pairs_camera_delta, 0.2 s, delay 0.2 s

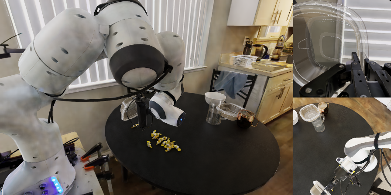R -73 13 935, -67 -24 70, -8 -92 -39, 9. Camera 583, 1 -91 -41

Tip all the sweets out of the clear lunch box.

position x=+0 y=+9 z=+1 rotation rx=-1.4 ry=-1.2 rz=-0.5 grip=-1
